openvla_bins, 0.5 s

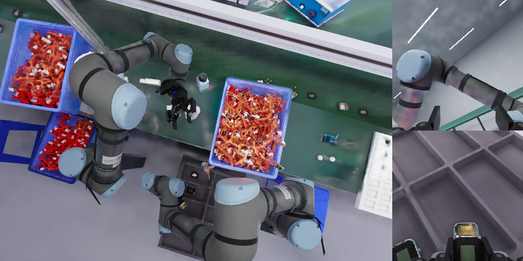R -93 405 1080, 39 59 70, -77 63 -10, 36. L -57 -24 768, 11 84 -53, -84 37 40, 67. Camera 1008, 0 -15 -99

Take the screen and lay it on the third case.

137 141 141 128 127 128 0 128 128 128 128 128 128 197
